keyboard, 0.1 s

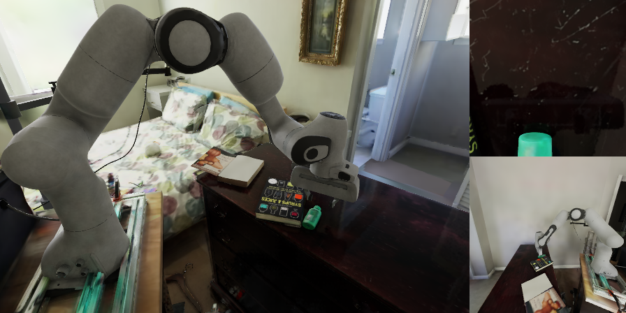R 250 502 642, -1 100 1, 84 1 -54, 56. Camera 557, -2 46 89, 100 5 0

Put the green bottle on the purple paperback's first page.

> f8 w1
